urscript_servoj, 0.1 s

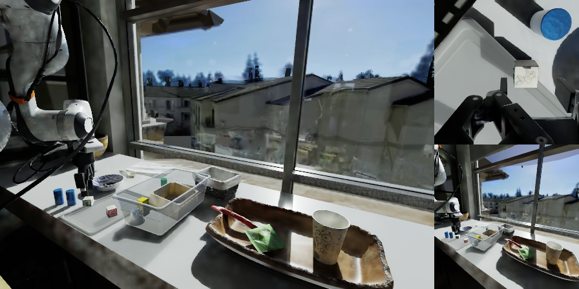R joints 37 25 3 -130 -6 156 90, 402 349 61, 0 0 -100, 71 70 0, 59. Camera -13 -469 435, 84 49 -22, 50 -86 2
servoj([0.6532, 0.4318, 0.0481, -2.2747, -0.1017, 2.7155, 1.5719])
rq_move(86)

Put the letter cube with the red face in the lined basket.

servoj([0.6518, 0.4371, 0.0477, -2.2711, -0.1007, 2.7140, 1.5694])
rq_move(89)
